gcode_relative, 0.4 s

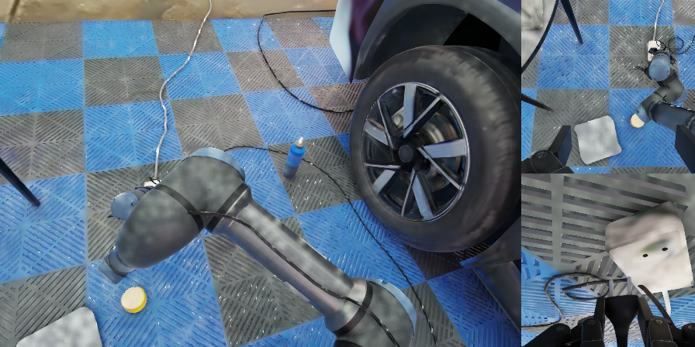R 766 2 89, 59 -33 -73, 48 88 -1, 30. L 374 288 753, 45 -2 -89, 0 -100 3, 88. Camera 68 -6 1110, 54 -30 -78, -31 -94 15

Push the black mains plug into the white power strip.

T1 G91 G1 X-5.5 Y28.3 Z-1.8 A-4.1 B-7.9 C1.5 S0.0
